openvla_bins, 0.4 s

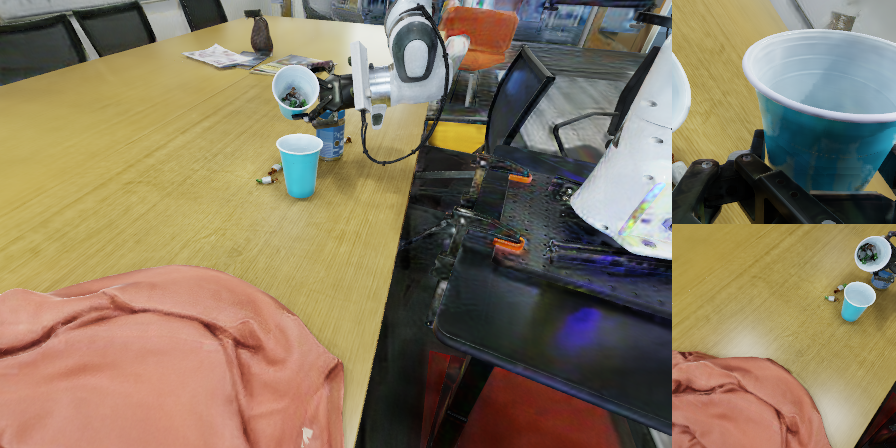R -99 -281 830, -99 9 13, -9 -100 4, 76. Camera 450, 4 -80 -60

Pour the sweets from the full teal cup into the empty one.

128 128 128 128 128 128 223
